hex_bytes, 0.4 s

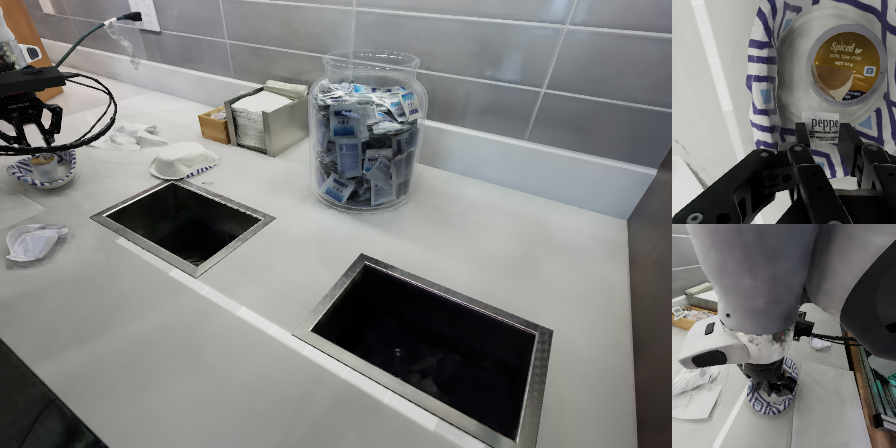R -631 343 706, -1 100 0, -68 -1 -73, 28. Camera 389, 1 60 80, 100 -1 0

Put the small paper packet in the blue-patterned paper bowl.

7F97FD863800800800CDD
